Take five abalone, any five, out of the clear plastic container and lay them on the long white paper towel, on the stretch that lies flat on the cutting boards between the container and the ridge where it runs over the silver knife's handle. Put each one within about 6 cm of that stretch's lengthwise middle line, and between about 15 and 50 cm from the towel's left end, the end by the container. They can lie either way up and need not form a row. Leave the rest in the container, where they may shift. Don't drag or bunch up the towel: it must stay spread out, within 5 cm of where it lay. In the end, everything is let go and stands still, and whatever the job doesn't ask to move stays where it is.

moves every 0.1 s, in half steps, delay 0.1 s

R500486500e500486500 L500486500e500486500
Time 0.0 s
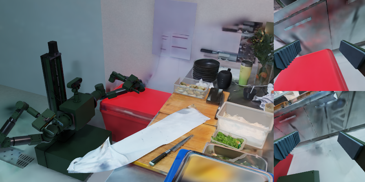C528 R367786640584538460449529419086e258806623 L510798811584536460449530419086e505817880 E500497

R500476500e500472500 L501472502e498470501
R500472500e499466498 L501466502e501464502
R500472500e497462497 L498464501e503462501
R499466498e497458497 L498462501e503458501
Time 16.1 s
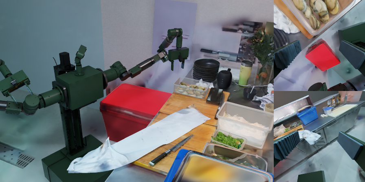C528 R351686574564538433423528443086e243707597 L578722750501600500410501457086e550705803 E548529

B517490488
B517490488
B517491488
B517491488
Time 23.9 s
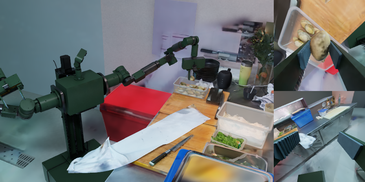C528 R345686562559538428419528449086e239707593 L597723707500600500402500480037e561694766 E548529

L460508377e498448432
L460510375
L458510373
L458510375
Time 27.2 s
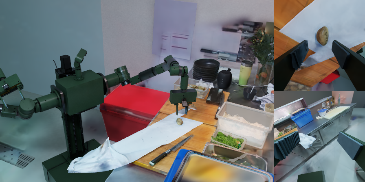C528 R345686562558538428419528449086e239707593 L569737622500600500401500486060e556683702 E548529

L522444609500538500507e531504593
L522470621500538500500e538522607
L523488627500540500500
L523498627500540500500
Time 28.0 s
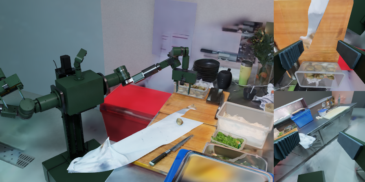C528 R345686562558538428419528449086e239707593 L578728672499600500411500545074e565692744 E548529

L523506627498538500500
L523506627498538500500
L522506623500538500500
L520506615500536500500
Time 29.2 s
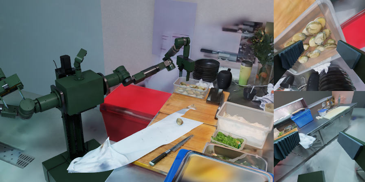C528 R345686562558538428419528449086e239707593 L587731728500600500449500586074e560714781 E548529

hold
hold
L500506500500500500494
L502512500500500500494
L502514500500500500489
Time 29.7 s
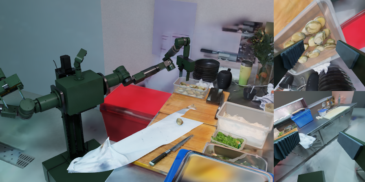C528 R345686562558538428419528449086e239707593 L588731728500600500448500586069e560715781 E548529

L502516500500500498490
L500528500
L500540500
L500546500
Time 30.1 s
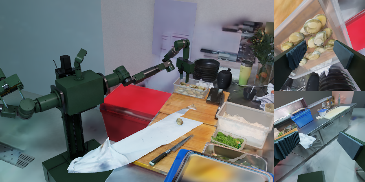C528 R345686562558538428419528449086e239707593 L588736728501600499449501586059e559718783 E548529

L500546500
L500534502
L500524502
L500512500
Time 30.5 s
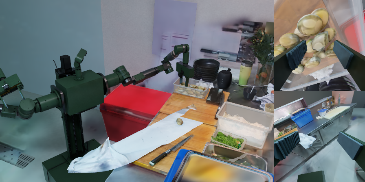C528 R345686562558538428419528449086e239707593 L588744728501600500449501586059e558723786 E548529

hold
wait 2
L500502500
L500504500
L500504500
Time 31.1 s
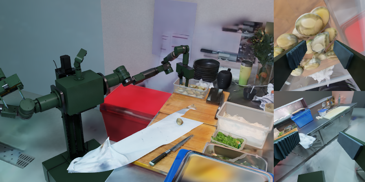C528 R345686562558538428419528449086e239707593 L588746728501600500449501586059e558724786 E548529

L500504500
L500504500
L500504500
L500504500
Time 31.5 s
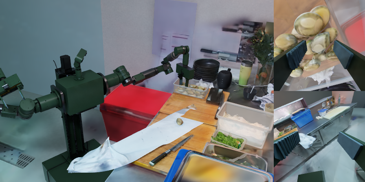C528 R345686562558538428419528449086e239707593 L588747728501600500448501586059e558724786 E548529

L500504500
L500504500
L500504500
L500504500
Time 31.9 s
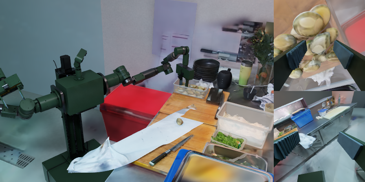C528 R345686562558538428419528449086e239707593 L588748728501600500448501586059e557725787 E548529

L500504500
L500506500
L500506500
L500504500
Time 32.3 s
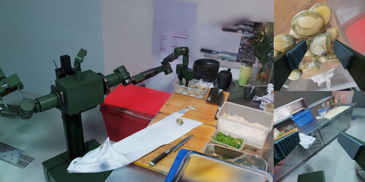C528 R345686562558538428419528449086e239707593 L588749728501600500448501586059e557725787 E548529

L500504500
L500504500
L500504500
L500504500
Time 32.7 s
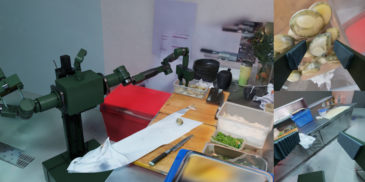C528 R345686562558538428419528449086e239707593 L588750728501600500448501586059e557726787 E548529

L500504500
hold
hold
hold
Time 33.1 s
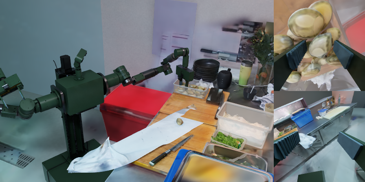C528 R345686562558538428419528449086e239707593 L588750728501600500448501586059e557726787 E548529

hold
L500500500500500500494
L500500500500500500494
L500500500500500500488
L500498500500500500488
L500498500500500500488
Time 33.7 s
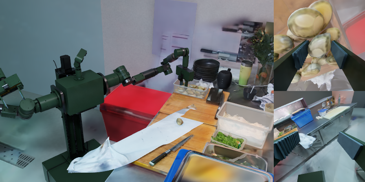C528 R345686562558538428419528449086e239707593 L588750728501600500448501586046e557726787 E548529

L500500500500500500488
L500500500500500500488
L500498500500500500494
L500498500500500500494
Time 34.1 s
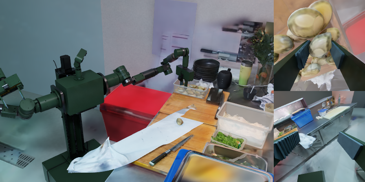C528 R345686562558538428419528449086e239707593 L588750728501600500448501586042e557726787 E548529

L500500500500500500494
L500500500500500500504
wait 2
L500476500
L500452500
L500420500
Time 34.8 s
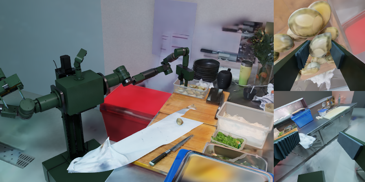C528 R345686562558538428419528449086e239707593 L588748729500600500448500586042e557724786 E548529

L500400500
L491400468
L482404441500504500500
L473440409500506500500
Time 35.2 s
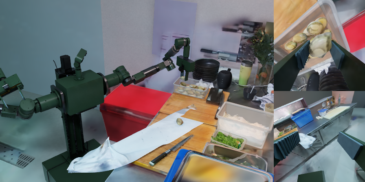C528 R345686562558538428419528449086e239707593 L587729725500600500449500586042e560712779 E548529

L466476385500506500500
L464496377502506500500e502428444
L462504377502506500500e498430442
L462506379
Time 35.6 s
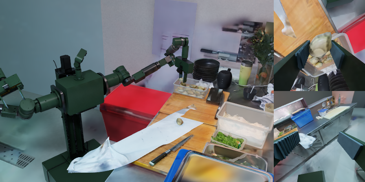C528 R345686562558538428419528449086e239707593 L580724701500600500452500588042e562697766 E548529

L462508379500506500500
L462510377500506500500
L464510379500506500500
L464510379502506500500
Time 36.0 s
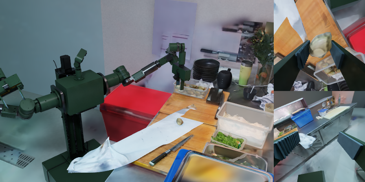C528 R345686562559538428419528449086e239707593 L572725675500600499456501590042e562687750 E548529

L462510379502506500500
L462510377
L462512377500504500500
L462520379500506500500e484498384
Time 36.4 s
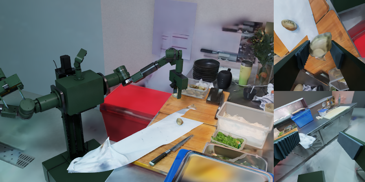C528 R345686562559538428419528449086e239707593 L564727649500600499459501591042e559680728 E548529

L462526379502506500500e482508383
L466544393502506500500
L467558401
L478570435500504500500
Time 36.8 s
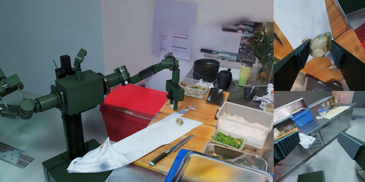C528 R345686562558538428419528449086e239707593 L557734624500600500463500593042e556681706 E548529

L487576460
L495568482
L498558496
L500542500e516530499
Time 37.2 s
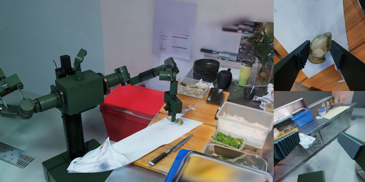C528 R345686562558538428419528449086e239707593 L554749616500600499465500594042e556686698 E548529

L500528500e512526498
L500512500
hold
hold
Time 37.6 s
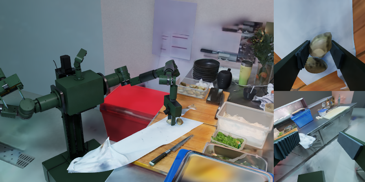C528 R345686562558538428419528449086e239707593 L554754616500600500465500594042e558690698 E548529

hold
L500500500500500500516
L500500500500500500516
L500500500500500500506
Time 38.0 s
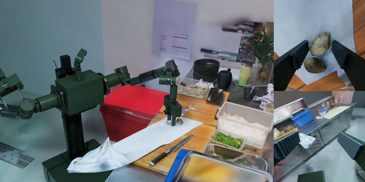C528 R345686562558538428419528449086e239707593 L554754616500600500465500594054e558690698 E548529

hold
hold
hold
L500474500
L500448500
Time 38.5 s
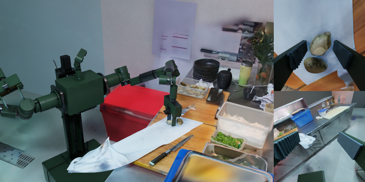C528 R345686562558538428419528449086e239707593 L554753617500600500464500593058e558690698 E548529

L504418506
L508400514
L528404547500498500523
L547418578500498500523
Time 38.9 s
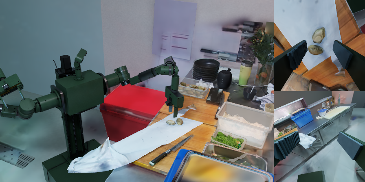C528 R345686562558538428419528449086e239707593 L556737620500600500464500593065e555684701 E548529

L562448600500498500509e531508581
L568472610500496500500e539524591
L570492614
L570502614500496500500
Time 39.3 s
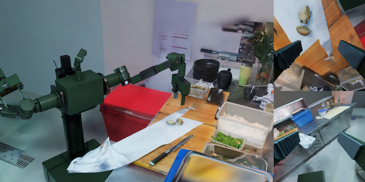C528 R345686562558538428419528449086e239707593 L569727640499600500462499593081e560684716 E548529

L568504612
L570506614498496500500
L570506614
L568506614500496500500
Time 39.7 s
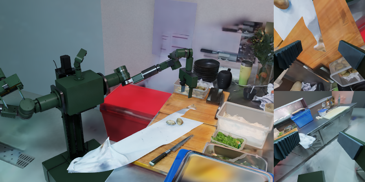C528 R345686562558538428419528449086e239707593 L584728664500600500460500592081e565691736 E548529

L568506614
L570506614
L568506612500496500500
L566506608
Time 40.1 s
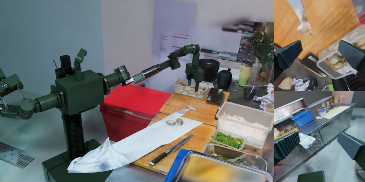C528 R345686562558538428419528449086e239707593 L598729688500600500459500591081e566697751 E548529

L557504594500496500500
L549504582
L538504567
L532502555500496500500
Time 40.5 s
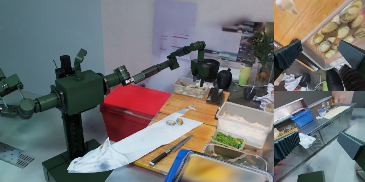C528 R345686562558538428419528449086e239707593 L610730707500600500458500591081e565701760 E548529

L523500539e493492518
L515500525e493488516
L506498512
hold
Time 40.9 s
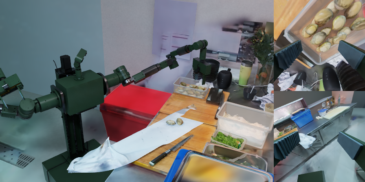C528 R345686562558538428419528449086e239707593 L614731715501600501456499590081e564701763 E548529

hold
hold
L502506498498498500494
L502512498498494500494
L502516498500490500495
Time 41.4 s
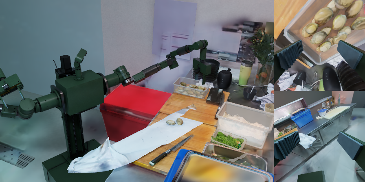C528 R345686562558538428419528449086e239707593 L615731715501600500455500589076e564702764 E548529

L502516498500490500500
L500528500500494500500
L500540500
L500546502e497514520
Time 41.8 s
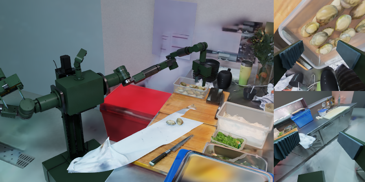C528 R345686562558538428419528449086e239707593 L615736715501600500450501587073e564704766 E548529

L500546502e497514520
L500534500
L500524500
L500512500
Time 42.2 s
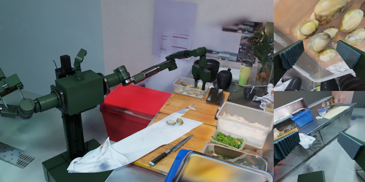C528 R345686562558538428419528449086e239707593 L615745715501600500450501587073e564707769 E548529

hold
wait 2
L500502500
L498504500
L498504502
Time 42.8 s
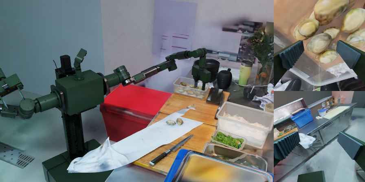C528 R345686562558538428419528449086e239707593 L615746715501600500450501587073e564708769 E548529

L500504502
L500506500
L500504500
L500502500
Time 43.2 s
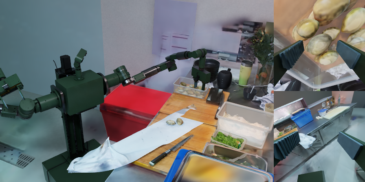C528 R345686562558538428419528449086e239707593 L615747715500600500450501587073e564709770 E548529

L500504500
L500504500
L500504500
L500504500
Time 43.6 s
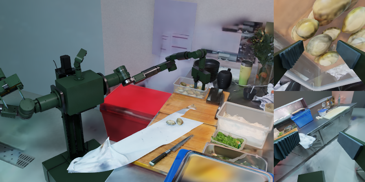C528 R345686562558538428419528449086e239707593 L615748715500600500450501587073e564709770 E548529

L500504500
L500504500
L500504500
L500504502
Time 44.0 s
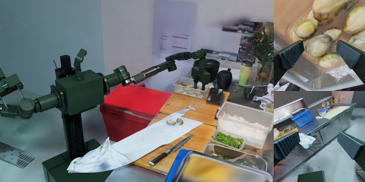C528 R345686562558538428419528449086e239707593 L615749715500600500450501587073e564710770 E548529

L500506500
L500506500
hold
L500504500
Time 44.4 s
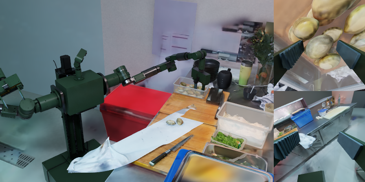C528 R345686562558538428419528449086e239707593 L615750715500600500450501587073e564710771 E548529

L500504500
Le496492504
Le498490502
hold
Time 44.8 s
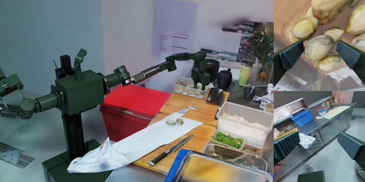C528 R345686562558538428419528449086e239707593 L615751715501600500450500586073e564710771 E548529

hold
hold
L500500500500498500494
L500500500500498500494
L500498500500500500488
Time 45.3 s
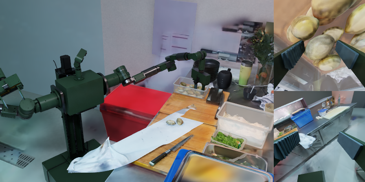C528 R345686562558538428419528449086e239707593 L615751715501600500449500586068e564710771 E548529

L500498500500500500488
L500500500500500500488
L500500500500500500488
L500498500500500500488
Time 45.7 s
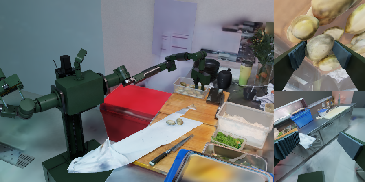C528 R345686562558538428419528449086e239707593 L615751715501600500449500586055e564710771 E548529

L500498500500500500494
L500500500500500500494
L500500500500500500494
L500500500500500500504
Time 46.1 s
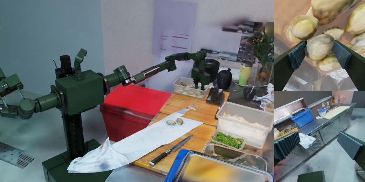C528 R345686562558538428419528449086e239707593 L615751715501600500449500586055e564709771 E548529

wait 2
L500472500
L500446500
L500414498
L500392498
